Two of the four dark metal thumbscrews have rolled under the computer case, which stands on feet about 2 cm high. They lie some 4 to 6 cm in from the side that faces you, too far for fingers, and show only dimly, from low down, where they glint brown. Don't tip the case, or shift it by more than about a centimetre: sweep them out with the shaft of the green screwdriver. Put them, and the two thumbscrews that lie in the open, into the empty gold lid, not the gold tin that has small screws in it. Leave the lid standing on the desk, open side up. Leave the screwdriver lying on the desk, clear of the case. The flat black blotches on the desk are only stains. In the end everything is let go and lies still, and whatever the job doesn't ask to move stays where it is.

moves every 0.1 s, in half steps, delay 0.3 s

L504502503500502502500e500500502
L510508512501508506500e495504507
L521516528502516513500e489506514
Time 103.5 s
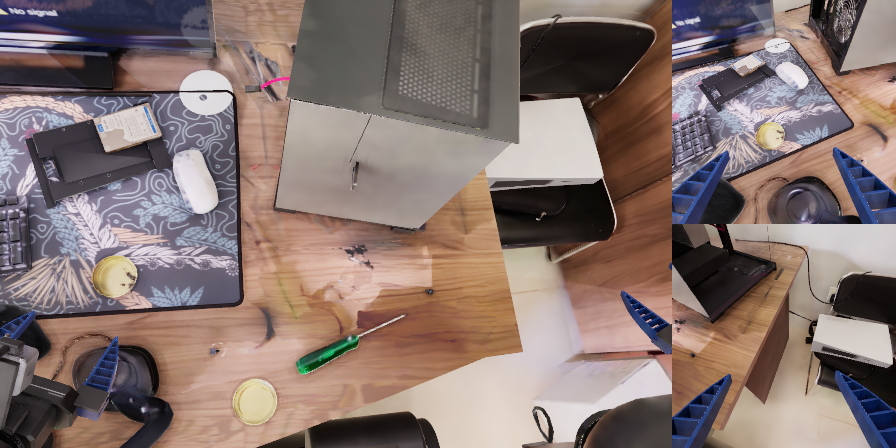C571 R649665284462557573589502545102e652621172 L445669262523557579596500472102e473646162

L533524543503524519500e484510523
L546532551502532525500e480512531
L556536559505538529500e477514536
L567536567508544536500e474514542
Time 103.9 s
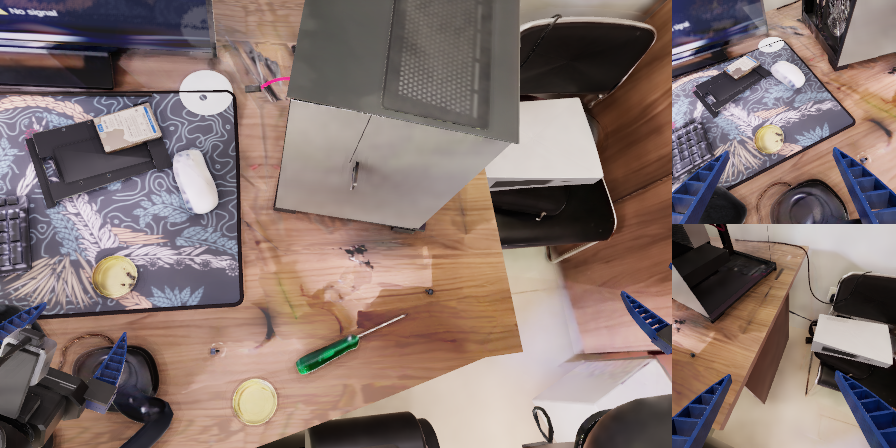C571 R649665284462557573589502545102e652621172 L448672265525559577593507464102e471646164

L579538569509550540500e473514548
L589536569510558545500e470514555
L594536566513564549500e471512560
L598534563519568554500e471508560
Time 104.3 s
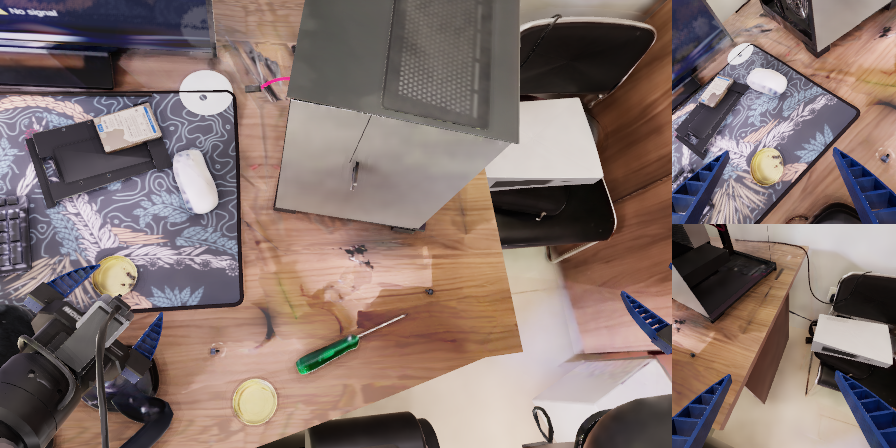C571 R649665284462557573589502545102e652621172 L459680277531564571575529440102e467649171

L601532557522570557500e473504560
L603530549524572559500e475502560
L602526541526574560500e474500562
L600524532530576560500e475496560
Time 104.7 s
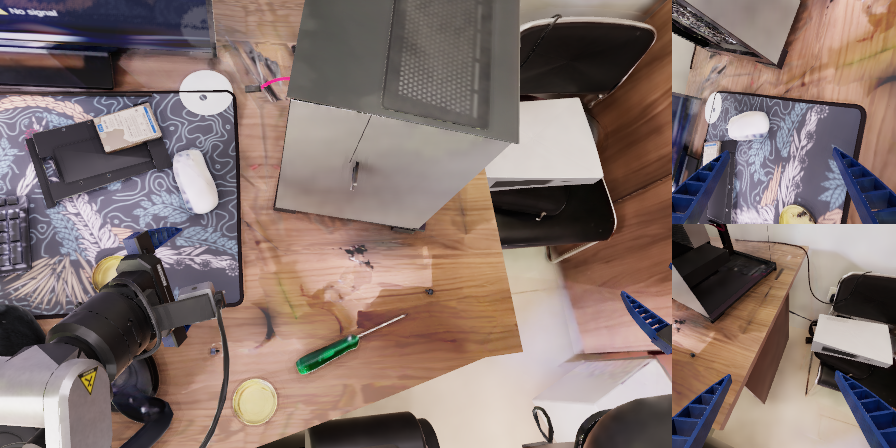C571 R649665284462557573589502545102e652621172 L477688290536570562523557421102e461651183

L593522523532578561500e477492557
L587520514532576561500e480490555
L582516507532574559500e480488553
L575516500531572554500e481486549
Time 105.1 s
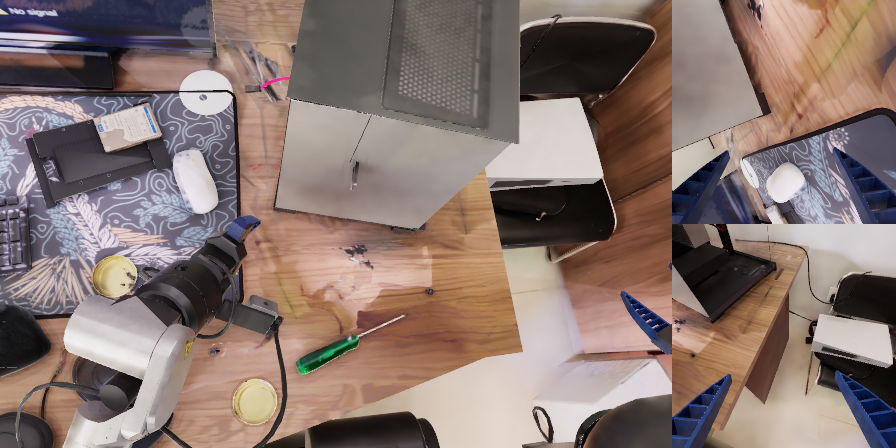C571 R649665284462557573589502545102e652621172 L497695298535575557454566441102e456651195

L564514495529568550500e482484543
L554514492530562546500e485484538
L547512488527556542500e486484534
L539512485524550537500e488484530
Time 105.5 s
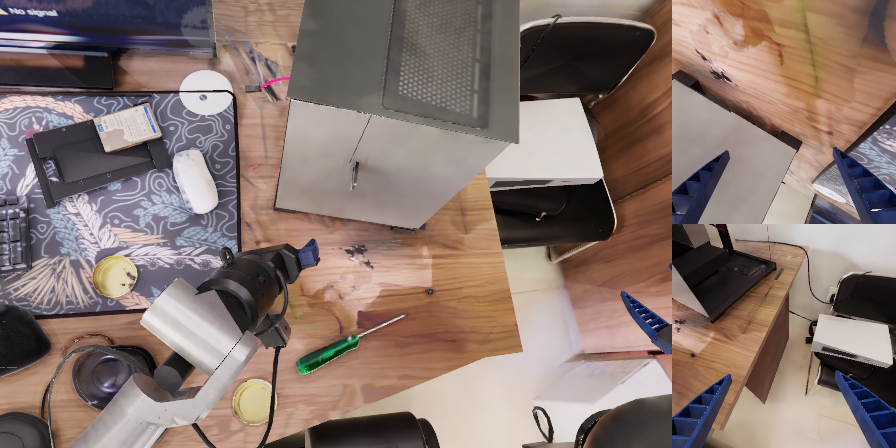C571 R649665284462557573589502545102e652621172 L512699299533576556410544493102e452648205

L533508488521544530500e489486525
L525508486516534523500e492488519
L516504491511524516500e493492515
L511502494506516509500e496494509
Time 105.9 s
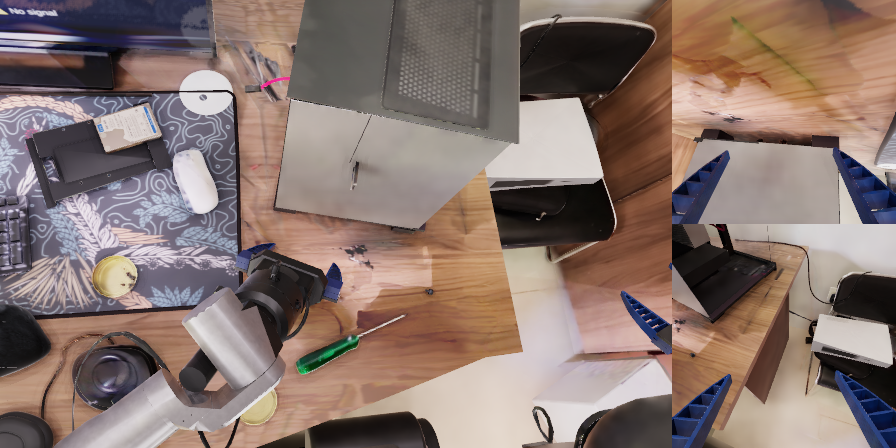C571 R649665284462557573589502545102e652621172 L521701297532575558407513535102e449645212

L506498499503506505500e499498504
hold
hold
hold
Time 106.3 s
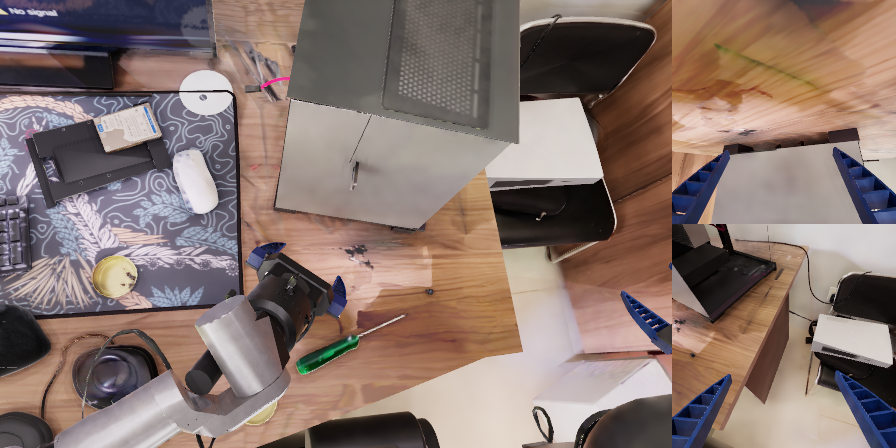C571 R649665284462557573589502545102e652621172 L523703295533575558413500550102e448643214

hold
L512498492500506500500e497496506
L536498468495520503500e492484523
L556498437492538509500e485470546
L559500409490550512500e481456560
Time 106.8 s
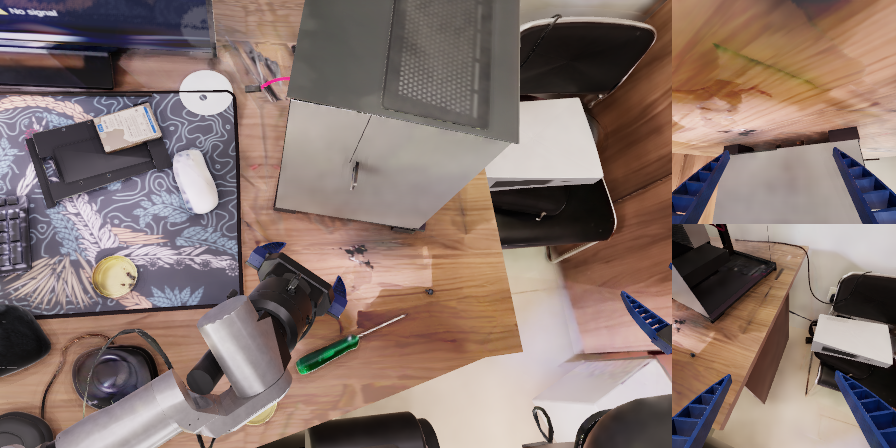C571 R649665284462557573589502545102e652621172 L524702295533575558414500551102e448643215

L539508387485554518500e480444563
L512512380484552523500e483440560
L488512388484544523500e487440550
L476510410486534520500e489450537
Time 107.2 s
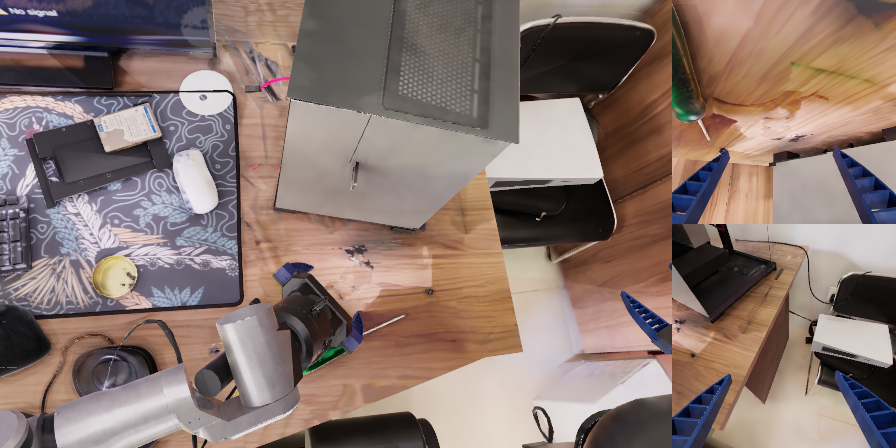C571 R649665284462557573589502545102e652621172 L535703279543581541431499573102e445636224

L477506447492520513500e492466521
L489502480497508506500e496486509
L496500497
hold
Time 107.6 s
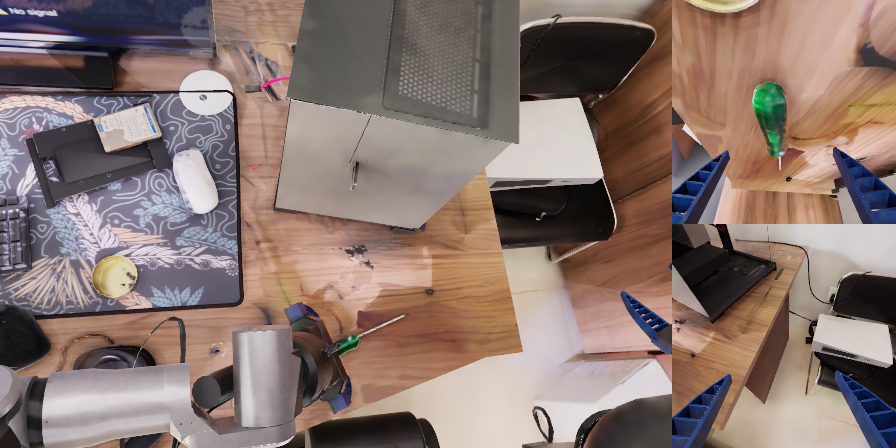C571 R649665284462557573589502545102e652621172 L533705259539590520455500589102e443626233

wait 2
L502512500e504508501
L508530501e512520502
L512536500e514524501
L507522497e508516499
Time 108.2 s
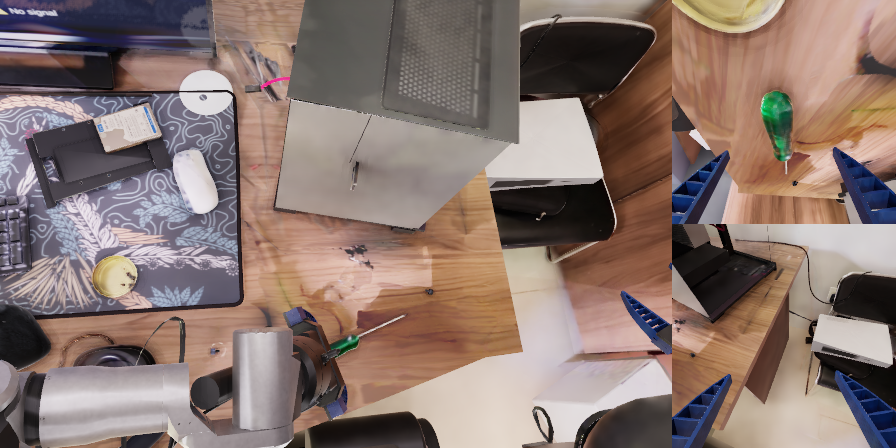C571 R649665284462557573589502545102e652621172 L532705257538591518457500590102e443625234

L502506498
L500502498
hold
hold
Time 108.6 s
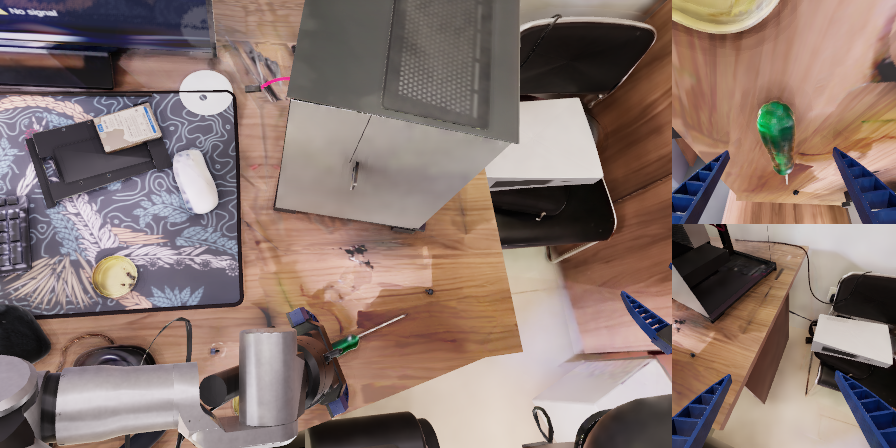C571 R649665284462557573589502545102e652621172 L533710258538591518457500590102e444628234

L500508500500500500460
L500512500500500500460
L500512498500500500460
L500510498500500500470
L498506498498500500460
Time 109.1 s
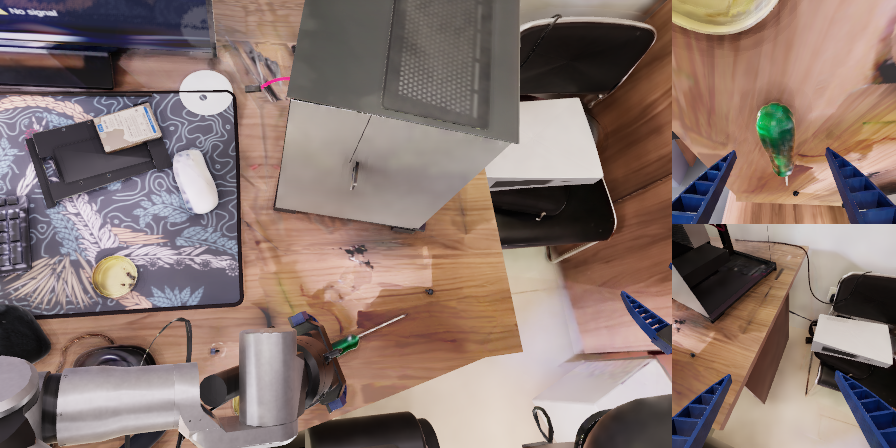C571 R649665284462557573589502545102e652621172 L533711258538591519457500590079e445628234

L498502498498500500460
L498502500500500500471
L500500502502500500478
L500500502500500500478
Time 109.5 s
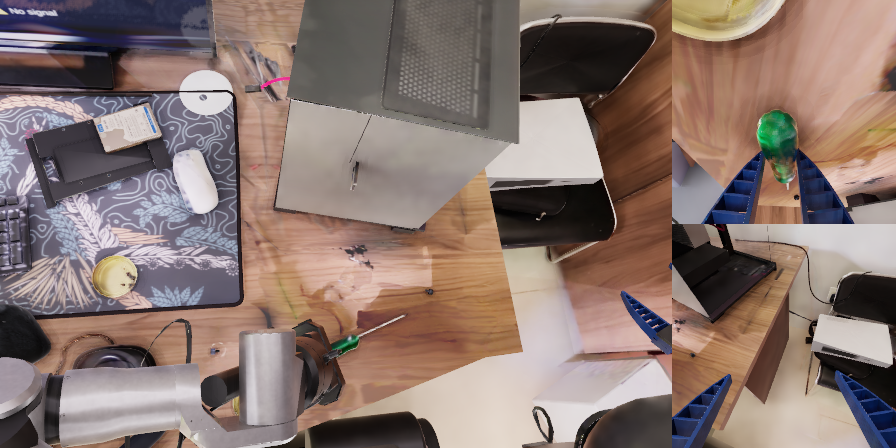C571 R649665284462557573589502545102e652621172 L534712257538591518457500590026e445629234

L498502498498498500478
L500456500
L500412502
L505432507
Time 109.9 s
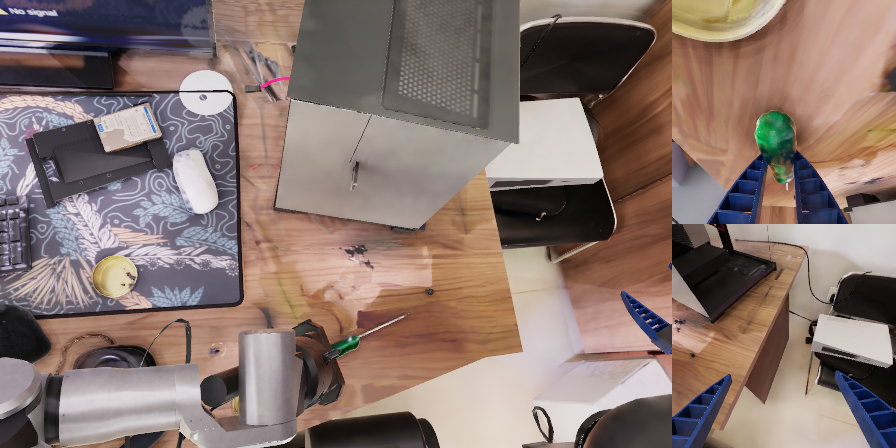C571 R649665284462557573589502545102e652621172 L534712257538591518457500590023e444628234

L501478506
hold
hold
hold
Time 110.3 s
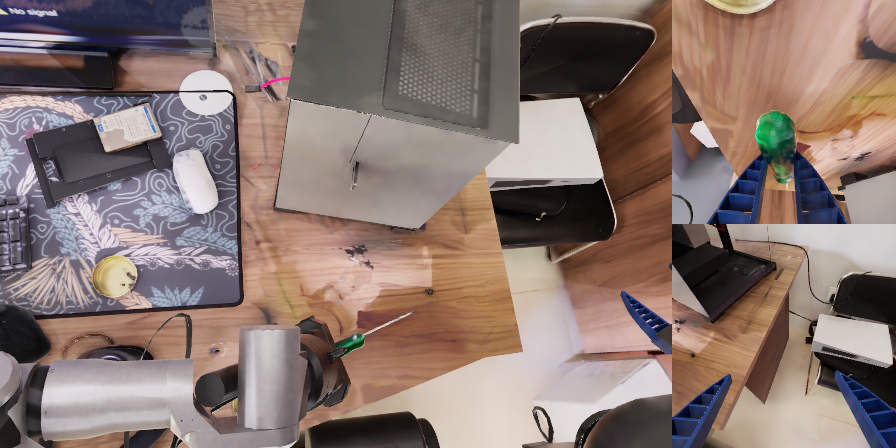C571 R649665284462557573589502545102e652621172 L533702257538591518456501590023e443624236

hold
L497502514502492500490e503508496
L482512543502468502490e505528483
L460524574498438502490e507548463
L433532587498416500490e508558447
L408534579498410502490e510556437
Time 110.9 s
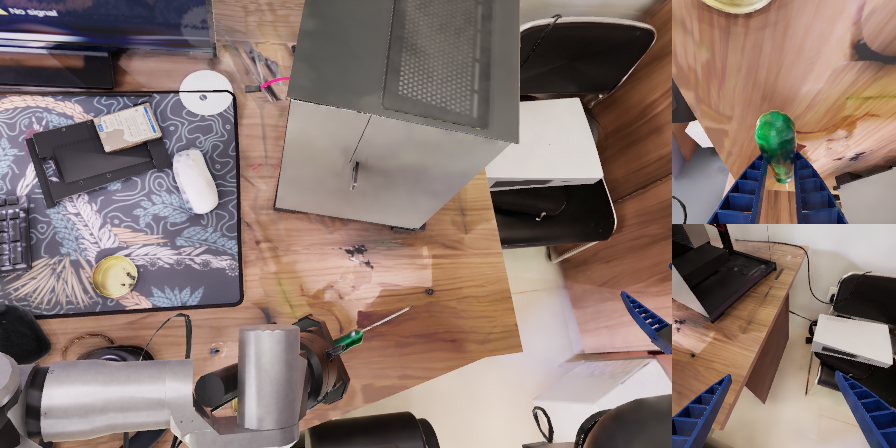C571 R649665284462557573589502545102e652621172 L532702260536591521451500587023e443625234

L403534551496420501490e509548441
L432524528496446501490e508530459
L470512507498478502490e505514483
L496502501
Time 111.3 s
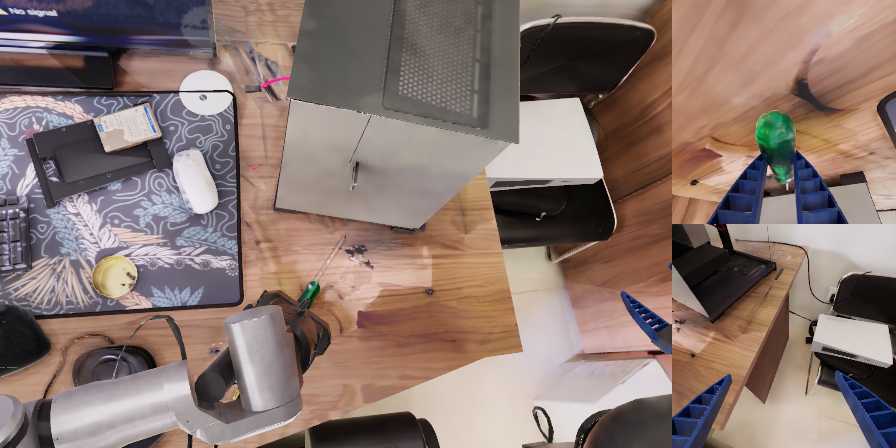C571 R649665284462557573589502545102e652621172 L517708276518591536411500546023e445635225

hold
hold
hold
L504506509
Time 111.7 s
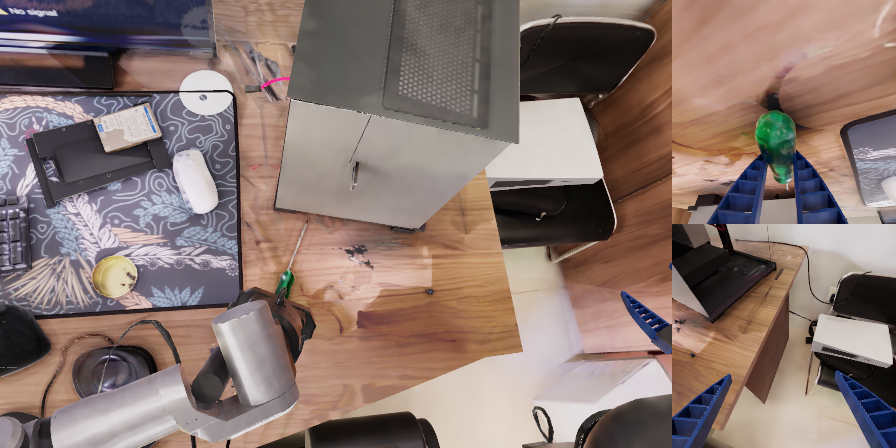C571 R649665284462557573589502545102e652621172 L511710279511592538405499530023e446638221

L509508520
L511506528
L511504530
L509502530
L509500530e507492530
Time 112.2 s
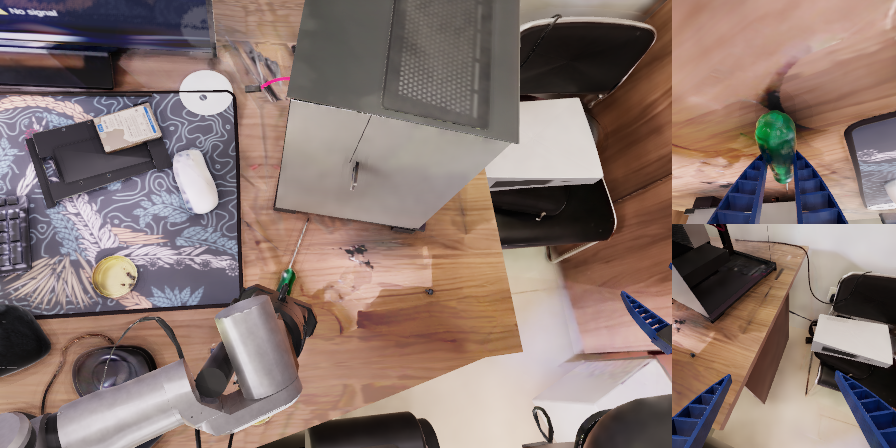C571 R649665284462557573589502545102e652621172 L512711281511592537405499530023e447639222

L511498530e506490532
L508498532
L509498530
L509498530
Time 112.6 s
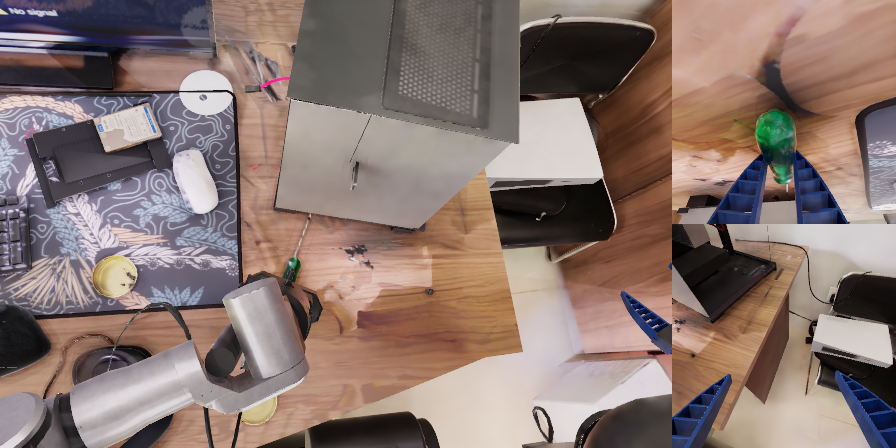C571 R649665284462557573589502545102e652621172 L514712286511592537405500530023e449640227

L510498532
L510498532
L510498532e509490528
L508498532e507488528
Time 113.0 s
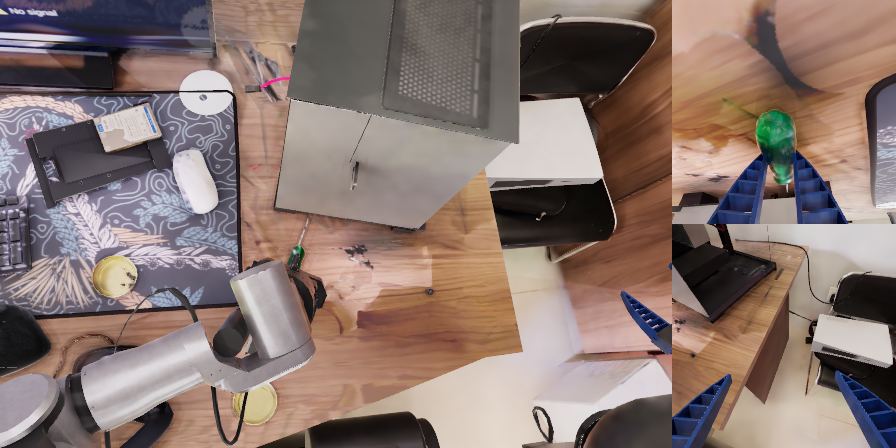C571 R649665284462557573589502545102e652621172 L516712291511592537405500530023e452639232

L508496532
L511498530
L511498526500506500490
L512498523502510500490
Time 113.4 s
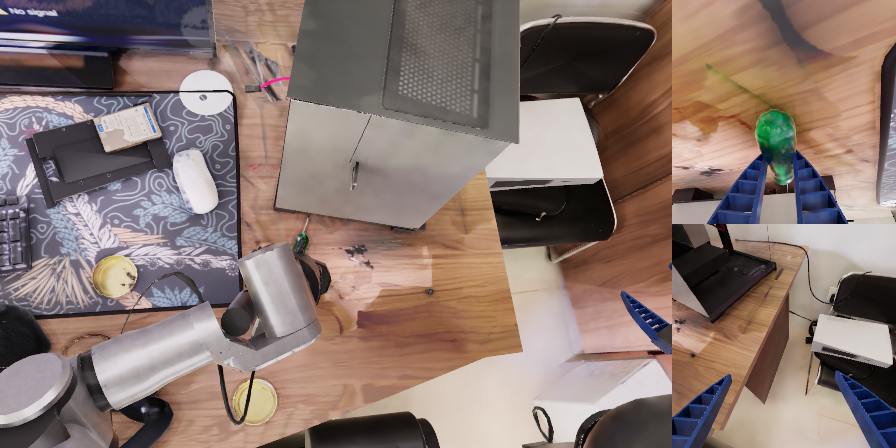C571 R649665284462557573589502545102e652621172 L517712297511592537405500530023e454639237

L513496517502516500490
L515498509502520502490
L514498513503524505490
L518500513505528507490
